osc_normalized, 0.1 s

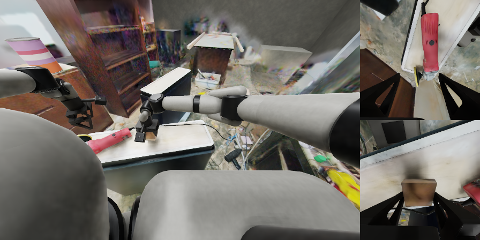R 409 223 733, 0 -1 -100, 10 99 -1, 64. L 401 493 843, 0 0 -100, -86 -51 0, 87. Base. Camera 63 61 1202, 70 -1 -71, 0 -100 1

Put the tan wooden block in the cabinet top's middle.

[-0.002, 0.027, -0.050, 0.003, -0.001, 0.000, -0.19, 0.000, 0.000, 0.000, 0.000, 0.000, 0.000, -0.94, 0.000, 0.000, 0.000]
